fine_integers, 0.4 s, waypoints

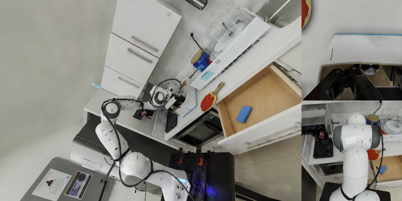R 602 78 80, 7 4 -100, -30 95 2, 43. Camera -15 -772 544, 50 85 -15, 30 -34 -89
60156,7842,8015,-4638,30291,439,4327

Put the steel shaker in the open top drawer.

60141,7560,7815,-4527,30567,116,31
